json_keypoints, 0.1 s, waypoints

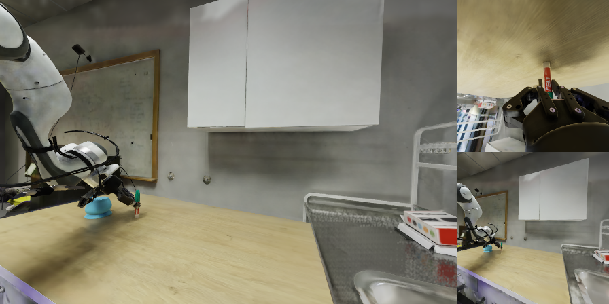R 569 109 62, 54 -46 -70, 65 76 0, 28. Camera 26 -526 325, 94 34 -1, 34 -94 3
{"arm": {"points": [504.0, 164.3, 146.0, 553.6, 90.6, 61.9, 584.5, 127.2, 61.7]}}

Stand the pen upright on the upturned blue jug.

{"arm": {"points": [507.7, 163.7, 145.7, 566.0, 100.9, 61.1, 579.0, 116.2, 61.0]}}
